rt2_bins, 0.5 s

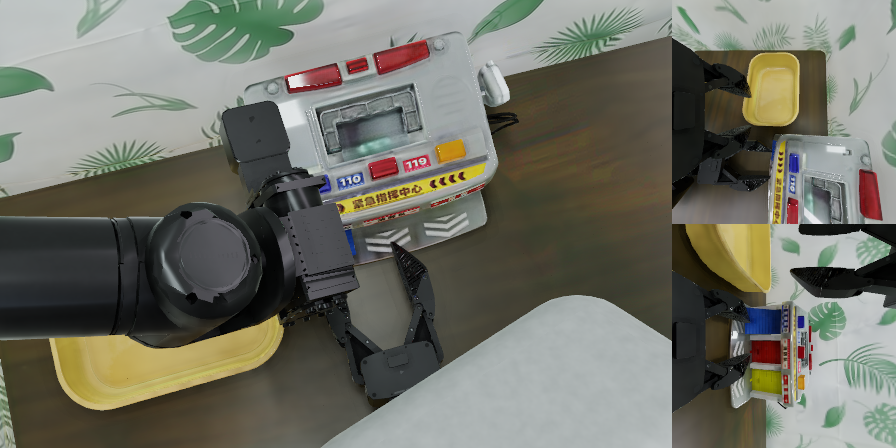R 303 -23 43, 99 -2 -16, -2 -100 0, 61. L 277 100 152, 3 23 -97, 0 -97 -23, 55. Camera 165 51 1013, 18 -6 -98, -29 -96 0

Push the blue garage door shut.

0 157 127 122 128 137 127 84 128 128 128 128 128 128 100
